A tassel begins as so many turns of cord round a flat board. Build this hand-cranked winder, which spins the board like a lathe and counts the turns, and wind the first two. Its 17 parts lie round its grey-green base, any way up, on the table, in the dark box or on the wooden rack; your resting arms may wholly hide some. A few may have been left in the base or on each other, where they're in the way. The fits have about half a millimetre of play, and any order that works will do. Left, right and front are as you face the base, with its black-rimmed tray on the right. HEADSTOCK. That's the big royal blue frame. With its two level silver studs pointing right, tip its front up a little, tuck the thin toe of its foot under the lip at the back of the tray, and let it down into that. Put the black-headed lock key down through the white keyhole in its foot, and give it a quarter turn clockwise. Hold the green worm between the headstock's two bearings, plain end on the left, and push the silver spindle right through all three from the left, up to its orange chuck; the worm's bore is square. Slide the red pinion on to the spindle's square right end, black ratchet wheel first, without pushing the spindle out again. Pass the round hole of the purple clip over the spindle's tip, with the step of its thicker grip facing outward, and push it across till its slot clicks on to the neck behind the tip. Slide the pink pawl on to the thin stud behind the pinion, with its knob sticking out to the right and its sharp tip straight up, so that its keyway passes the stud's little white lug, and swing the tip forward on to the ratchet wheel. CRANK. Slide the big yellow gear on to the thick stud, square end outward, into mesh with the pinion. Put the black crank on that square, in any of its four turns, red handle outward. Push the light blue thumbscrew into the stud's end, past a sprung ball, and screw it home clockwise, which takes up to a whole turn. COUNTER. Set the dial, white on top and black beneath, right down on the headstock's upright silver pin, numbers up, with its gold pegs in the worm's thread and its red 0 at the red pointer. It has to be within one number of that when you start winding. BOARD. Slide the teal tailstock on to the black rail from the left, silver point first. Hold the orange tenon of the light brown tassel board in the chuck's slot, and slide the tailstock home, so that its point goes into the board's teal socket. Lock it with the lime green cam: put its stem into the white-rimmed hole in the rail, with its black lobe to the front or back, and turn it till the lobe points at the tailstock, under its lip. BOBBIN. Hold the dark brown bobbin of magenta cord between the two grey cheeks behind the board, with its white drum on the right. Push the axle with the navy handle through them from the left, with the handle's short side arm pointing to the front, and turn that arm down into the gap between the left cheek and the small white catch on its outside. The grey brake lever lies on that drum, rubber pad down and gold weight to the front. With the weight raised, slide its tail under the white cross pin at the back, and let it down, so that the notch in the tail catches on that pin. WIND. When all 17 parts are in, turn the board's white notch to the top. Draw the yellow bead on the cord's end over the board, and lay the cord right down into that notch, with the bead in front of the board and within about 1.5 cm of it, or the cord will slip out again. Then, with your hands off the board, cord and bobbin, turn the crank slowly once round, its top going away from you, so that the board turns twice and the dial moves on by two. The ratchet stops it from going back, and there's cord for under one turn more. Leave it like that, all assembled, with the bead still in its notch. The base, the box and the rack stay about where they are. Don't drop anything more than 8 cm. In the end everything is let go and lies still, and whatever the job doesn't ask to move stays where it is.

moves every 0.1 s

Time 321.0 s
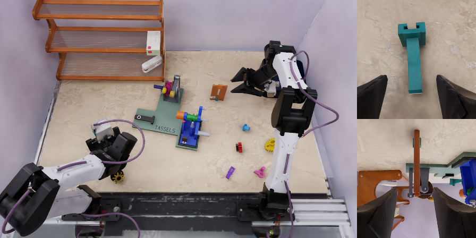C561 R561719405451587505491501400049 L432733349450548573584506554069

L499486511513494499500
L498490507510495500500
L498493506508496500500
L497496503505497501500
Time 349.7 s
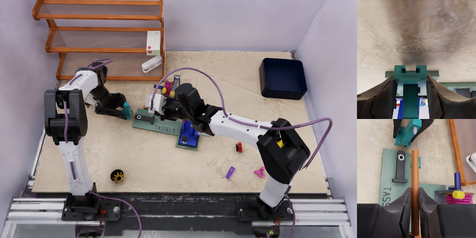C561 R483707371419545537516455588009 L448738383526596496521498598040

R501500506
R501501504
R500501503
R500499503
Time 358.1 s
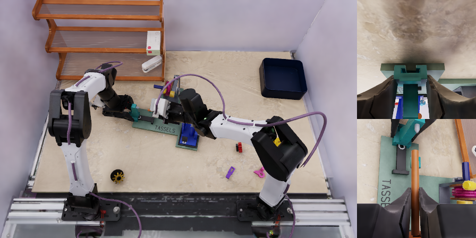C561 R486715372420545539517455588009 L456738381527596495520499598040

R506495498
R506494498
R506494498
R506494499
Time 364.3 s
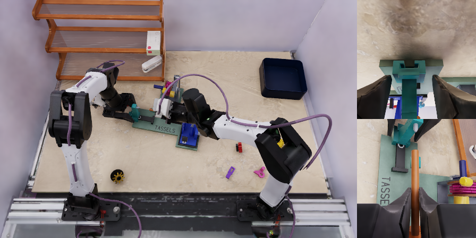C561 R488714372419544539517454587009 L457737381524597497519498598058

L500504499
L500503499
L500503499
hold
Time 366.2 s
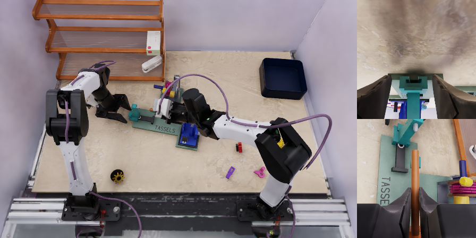C561 R488714372419544539517454587009 L449740382524597495521500598058

L497494504
L498494503
L498494504
L498494504
L498495503
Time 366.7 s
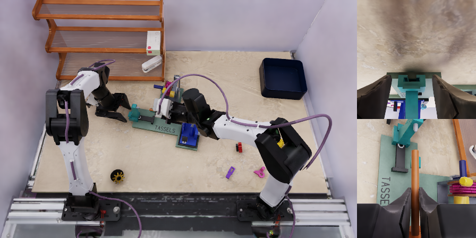C561 R488714372419544539517454587009 L449739383524597495521499598058

L498497501
L498499499
hold
hold
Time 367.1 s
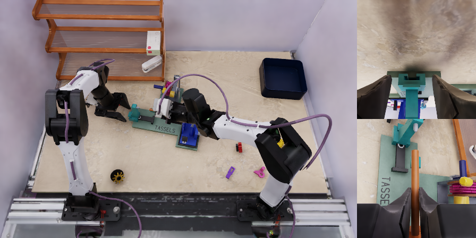C561 R488714372419544539517454587009 L448738383524597495521500598058

hold
hold
hold
L500500501500499500472
L500500501500499500472
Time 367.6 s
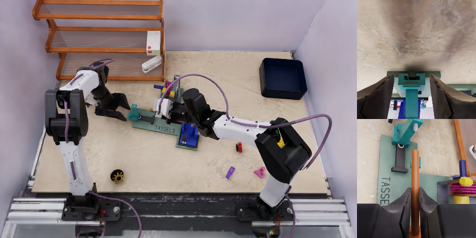C561 R488714372419544539517454587009 L448738383524597495521500598041

L500500501500499500478
hold
hold
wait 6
L504501500
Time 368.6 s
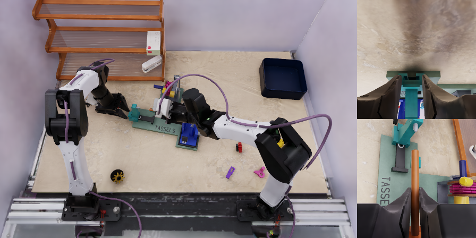C561 R488714372419544539517454587010 L448738383524597495521500598030

L508501500501499500500
L511501499
L514501499
L515501497
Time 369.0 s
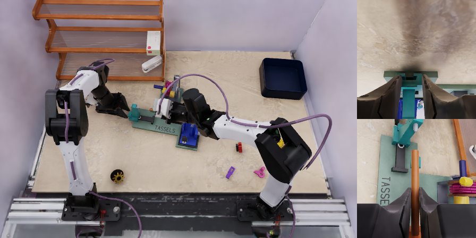C561 R488714372419544539517454587010 L449738384524597496518500598030

L518501495
L519501494
L519500493
L519500493
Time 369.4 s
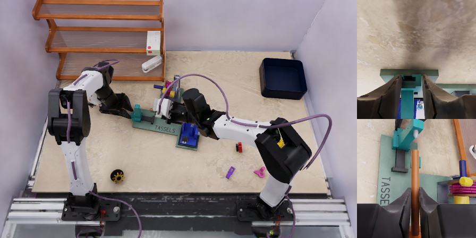C561 R488714372419544539517454587010 L452739383524597496518500598030

L519499493
L519498493
L519497493
L519497493
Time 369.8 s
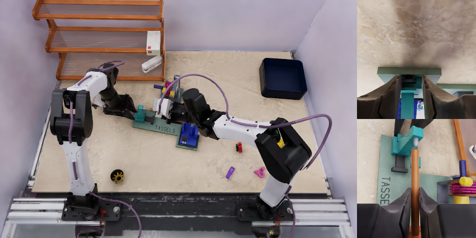C561 R488714372419544539517454587010 L456740382523597495518501598030

L518496494
L516495495
L516494495
L516494494502501499500
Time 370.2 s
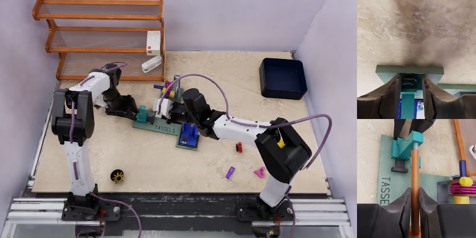C561 R488714372419544539517454587010 L458740382523597494518502598030

L518494493502502499500
L517495493502502498500
L514495494503502498500
L510494495503502498500
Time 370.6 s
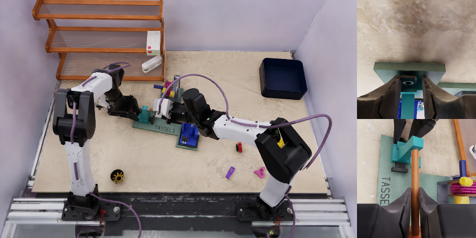C561 R488714372419544539517454587010 L460740381523597494518501598030

L509495495502502498500
L509494495502502498500
L509494495502502498500
L509495495
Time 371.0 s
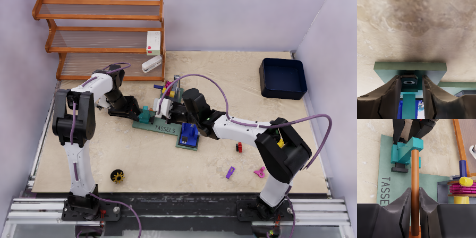C561 R488714372419544539517454587010 L461740380523597495519501598030

L507495497
L504495500
L501496502
L500497502
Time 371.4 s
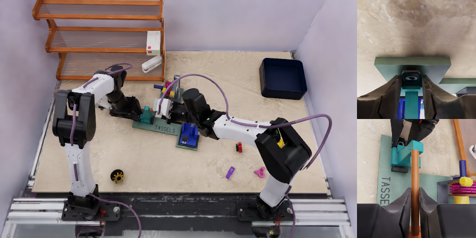C561 R488714372419544539517454587010 L462739380524597495520500598030

L500498501
L499498501
L499498501
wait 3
R500500500500500501524
R500500500500500501524
R500500500500500501522
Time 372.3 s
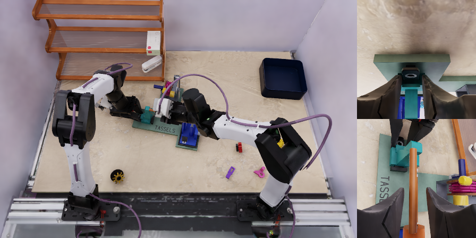C561 R489714372420544540517454587032 L463738380525597496520499598030

hold
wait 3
R505499495500499500500
R510497492499499499500
R510498492
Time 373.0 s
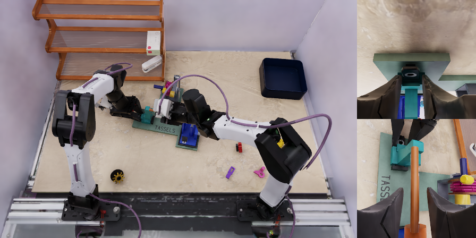C561 R489715372420545539517454587033 L463738380525597496520499598030

R519488488
R528477486501499501500
R525478486
R516482489
